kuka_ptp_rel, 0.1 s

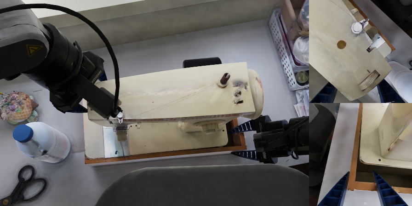R joints -7 -59 29 -80 64 -62 -33, 249 -214 50, 1 77 -64, 98 13 18, 49. L joints -94 70 -88 -110 -71 -61 -17, 334 126 242, -8 -27 -96, -78 61 -10, 63. Camera 136 4 900, 26 -1 -97, -4 -100 0

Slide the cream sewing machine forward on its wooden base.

R: PTP_REL {A1 0.16, A2 -0.24, A3 0.05, A4 -0.49, A5 0.21, A6 0.21, A7 0.25}
R: GRIP(35.3)
L: PTP_REL {A1 -0.11, A2 0.07, A3 -0.05, A4 -0.35, A5 -0.24, A6 -0.06, A7 -0.49}
L: GRIP(61.4)
